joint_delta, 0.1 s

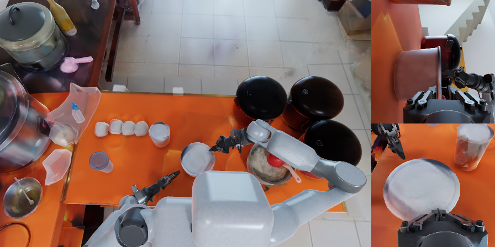R joints 25 25 -71 112 45 -24 -52, 364 -66 126, -8 61 -79, 99 13 0, 0. L joints 114 -42 -27 -118 -101 21 35, 245 96 121, 60 -80 0, 0 0 100, 26. Camera 4 50 1290, 40 1 -92, 3 -100 0

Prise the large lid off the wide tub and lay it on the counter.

R494502496498497502506500 L500500500500500500500499
